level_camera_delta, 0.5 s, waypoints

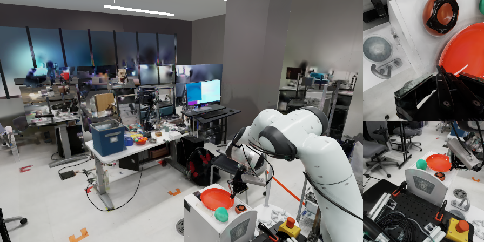R 283 760 984, -35 94 -7, -91 -35 -21, 3. Camera 781, 0 31 95, 100 0 0

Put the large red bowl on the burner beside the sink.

R497488506500500501498
